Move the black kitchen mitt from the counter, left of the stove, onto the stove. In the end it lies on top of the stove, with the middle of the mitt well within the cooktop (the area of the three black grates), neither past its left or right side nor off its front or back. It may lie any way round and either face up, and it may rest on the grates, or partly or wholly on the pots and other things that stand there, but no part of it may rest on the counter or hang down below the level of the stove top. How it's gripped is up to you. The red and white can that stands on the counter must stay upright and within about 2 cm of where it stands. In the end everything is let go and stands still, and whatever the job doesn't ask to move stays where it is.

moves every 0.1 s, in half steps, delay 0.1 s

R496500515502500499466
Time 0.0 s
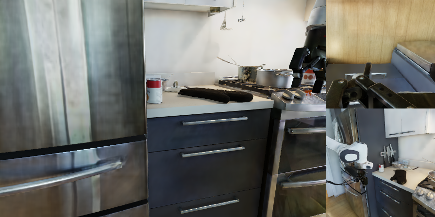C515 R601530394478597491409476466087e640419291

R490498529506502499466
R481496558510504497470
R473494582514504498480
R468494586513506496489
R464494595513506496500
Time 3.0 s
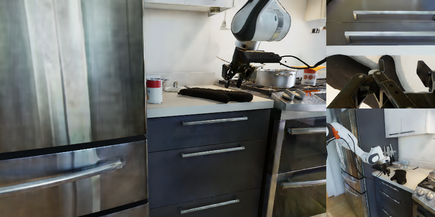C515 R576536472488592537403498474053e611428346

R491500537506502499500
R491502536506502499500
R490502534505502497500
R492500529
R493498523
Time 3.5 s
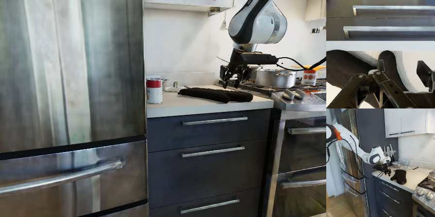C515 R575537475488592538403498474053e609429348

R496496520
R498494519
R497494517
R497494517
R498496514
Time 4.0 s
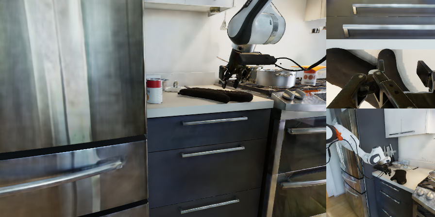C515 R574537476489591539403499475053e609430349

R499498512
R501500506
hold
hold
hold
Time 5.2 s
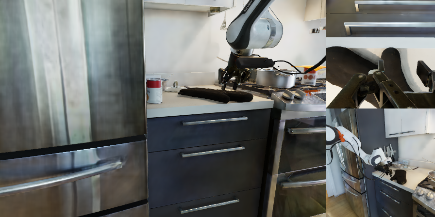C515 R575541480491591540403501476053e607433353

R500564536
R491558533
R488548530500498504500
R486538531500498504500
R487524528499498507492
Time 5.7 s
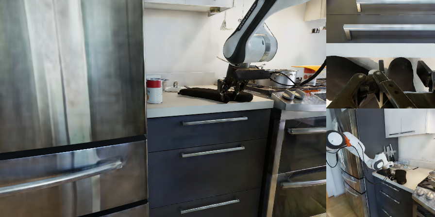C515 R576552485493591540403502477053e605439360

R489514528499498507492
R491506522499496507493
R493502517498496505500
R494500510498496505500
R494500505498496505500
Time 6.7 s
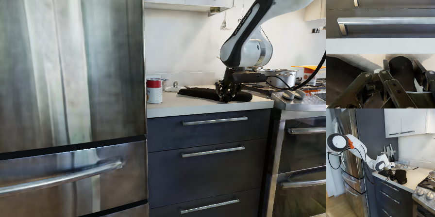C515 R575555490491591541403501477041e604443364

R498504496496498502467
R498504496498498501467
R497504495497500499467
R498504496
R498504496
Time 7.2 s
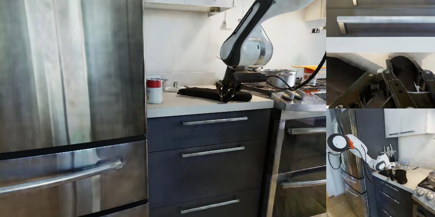C515 R575554490489591541403499476033e605443364

R498504496
R498504496
R500500496500500496490
R505496496503500492490
R511486495507500481490
R517478494511500472490
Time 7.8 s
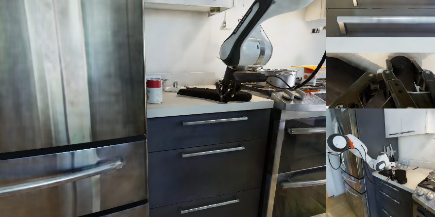C515 R575554490490591540403501475033e603443364

R527466491515500462490
R535456490519502457490
R543450488522502454490
R549448487522502454490
R552446488522500454490
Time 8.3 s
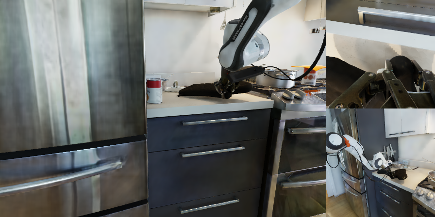C515 R577549490511587549407526474033e594442358

R553446490522500454490
R551444491522498454490
R549444492522496454490
R548440494522494454490
R548436494522494454490
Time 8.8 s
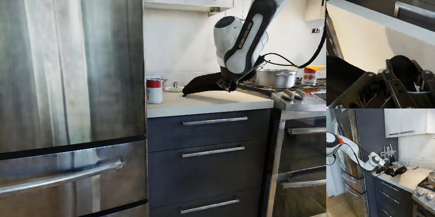C515 R582540489531575559419553475033e584443350

R548432494521492456490
R547428495521490456490
R549418496519492462490
R550410498518492469490
R556396502514496478490
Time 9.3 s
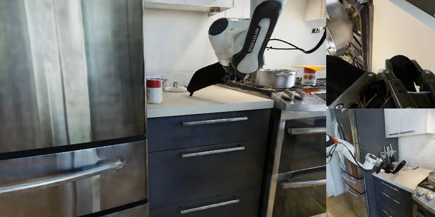C515 R588526490547554570443579478033e574445341

R563386503511498486490
R570376502506500495490
R572370501
R565378497
R558386496496500506490
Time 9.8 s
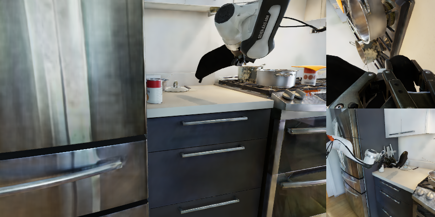C515 R598505493552543574452586484033e575442337

R546414493495498507490
R534438492495498507490
R522466490496498506490
R514484489498498505490
R510494489
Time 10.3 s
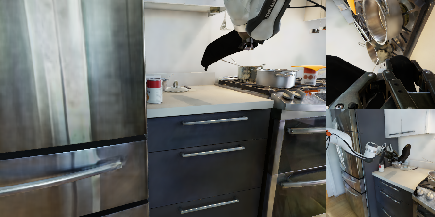C515 R605491494552544573450585484033e583435335

R508498489
R511498490
R511498490
R511498490
R508502489498498505490
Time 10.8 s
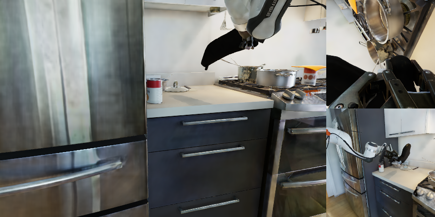C515 R605490494552544573451586483033e584434335

R505506491
R501506493
R496506497
R496502502
R497500504
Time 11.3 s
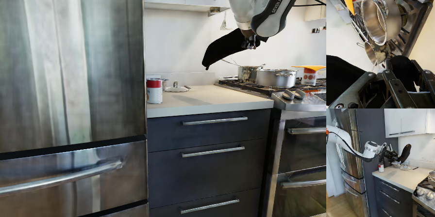C515 R606490492551546573449584482033e588432334

R498498505
R500498504
R500498504
R500498504
R500498504
R500498504
R500498504
R516496510
R532494516502502499490
R559492525
R578488533502504499490
R584486537
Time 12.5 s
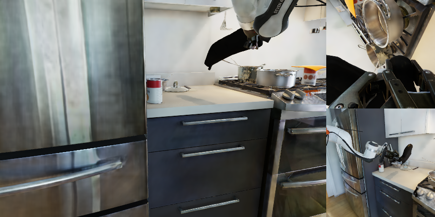C515 R611490493552546572448584483033e588432336

R584484541501502497490
R581484543499502498490
R579484544
R558488537
R558488537499500498490
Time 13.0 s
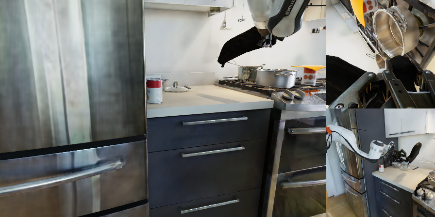C515 R629488499554545571448584487033e592432342

R560488538
R571488541499502498490
R558490537
R561492539
R563492543500500500490
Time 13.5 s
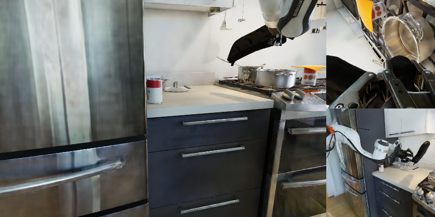C515 R642486503556544570448584488033e596434348

R574492547500502500490
R559492540
R561498544
R561506548500500500490
R565510553
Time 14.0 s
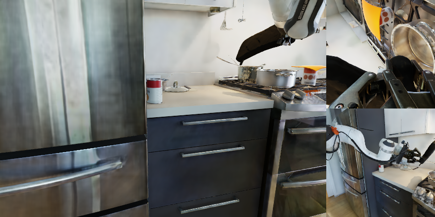C515 R655485508558544569447584490033e600436353

R568526558500502500490
R564538563
R541532553
R528542553
R521550552
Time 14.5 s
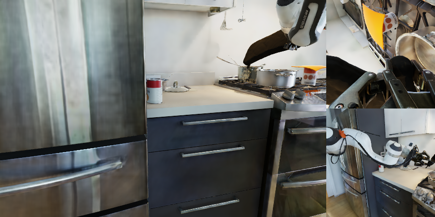C515 R668491515559545567447584491033e605442363

R513556549500498504490
R513560545498500510490
R508552536498504523490
R503540525496508533490
R501528515493510541490
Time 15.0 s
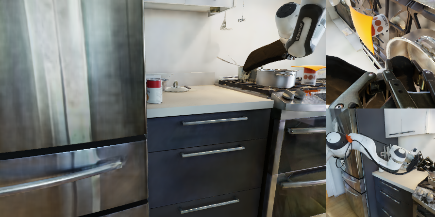C515 R670502520558548566443581491033e607448370

R497520504491514546490
R491516495489512550490
R489512490488512553490
R486514489488508553490
R484516490489506554490
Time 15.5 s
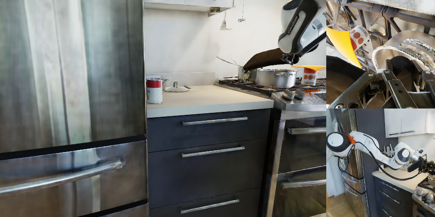C515 R671511521546566559420560496033e619447372

R482520491489504554490
R482522491489504554490
R480520492489502554490
R480516494489498550490
R479508497491496542490
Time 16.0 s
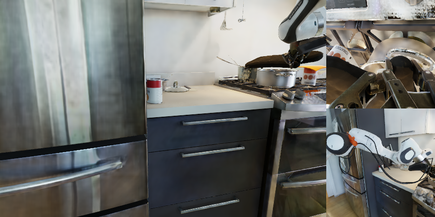C515 R671516519526580553405531500033e628447372

R478506500493494537490
R475508503493494537490
R475510503495494536490
R478510506495494531490
R482510509498494528490
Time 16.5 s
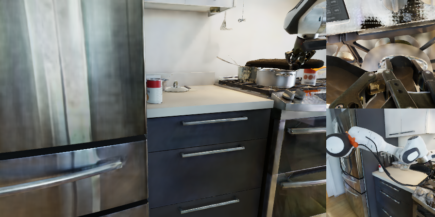C515 R670519518509586550400510501033e635447372

R481506511499492521490
R481502511500492513490
R479498512500490509490
R478496510499490507490
R480496510499490507490
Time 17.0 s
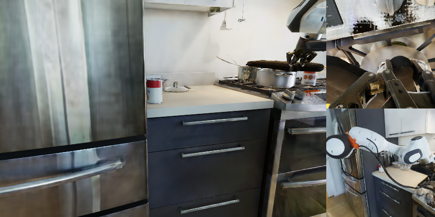C515 R670521518503587550400503502033e637448373

R482496509499492507490
R488496508501494506490
R494498505
R497500504
hold
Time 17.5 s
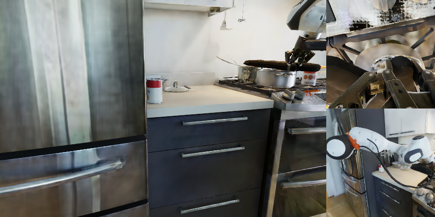C515 R668520519499587550400500499033e638449373

hold
R497500499500500500521
R499500498500500500521
R499500498500500500521
R501500497499500498514
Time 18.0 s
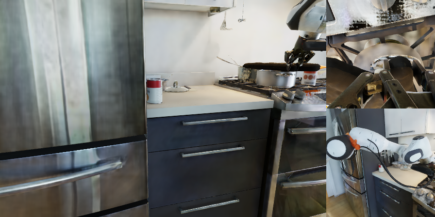C515 R668520519498587550400499498044e638450373

R501502497499500498505
R501502497
R501502497
R501502497
R501502497
R501502497
R501502497
R501502497
R500494491
R500484487
R501460470
R502436454
R502408430497500499514
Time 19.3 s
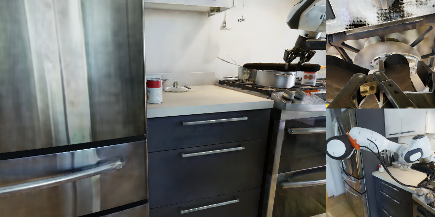C515 R668518519498586550400499498054e638448372

R500394409497500499514
R497390393496500500525
R495392385496500500516
R493416394496500500519
R494440410496500500512
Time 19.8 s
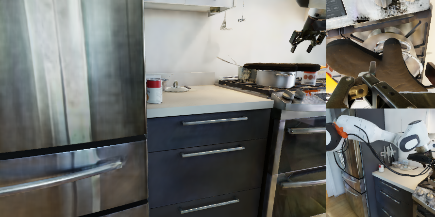C515 R669498509498586551400499498080e636437362

R493474435
R496496455
R497508470
R498510477
R499506480
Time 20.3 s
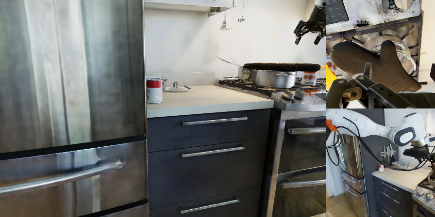C515 R668492501497587550400498498087e635431355

R500500482
R499498485
R499496489
R499496494
hold
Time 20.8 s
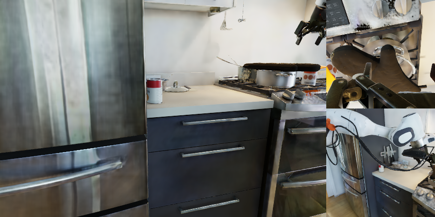C515 R668493499498587549400499497087e635430353

hold
R503502505
R502502508
R502502508
R501500506
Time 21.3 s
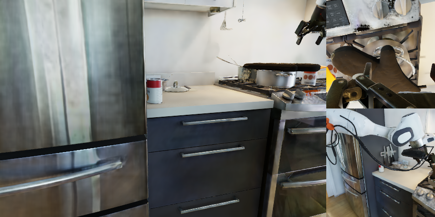C515 R668492498498587549400499498087e635430352

R501500506
R503502505
R503502505
R502502504
R502502504
R502502504
R502502504
R500500504
R500500504
R500498504
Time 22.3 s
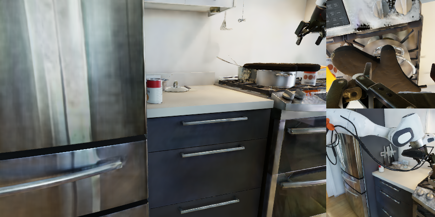C515 R668493499498587549400499498087e635430353

R500498504
R500496504
R500496504
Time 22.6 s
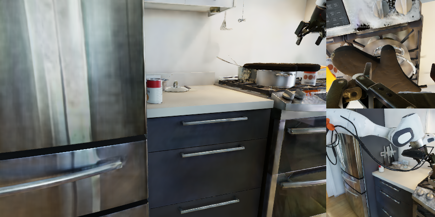C515 R668493499498587549400499498087e635430353

done
